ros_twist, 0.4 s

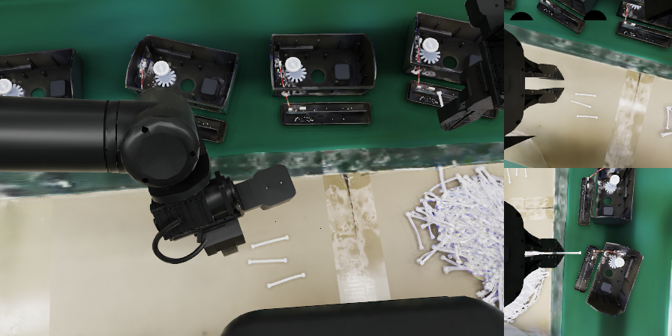R 389 -327 84, 1 0 -100, 3 -100 1, 4. L 227 83 56, 0 0 -100, -97 -26 0, 20. Camera 149 43 778, 25 -2 -97, -8 -100 0

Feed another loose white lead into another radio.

right_twist: {linear: {x: 0.022, y: -0.048, z: 0.000}, angular: {x: 0.01, y: -0.01, z: -0.24}}
right_gripper: {position: 0.000}
left_twist: {linear: {x: -0.032, y: -0.058, z: -0.032}, angular: {x: 0.00, y: -0.01, z: -0.09}}
left_gripper: {position: 0.021}
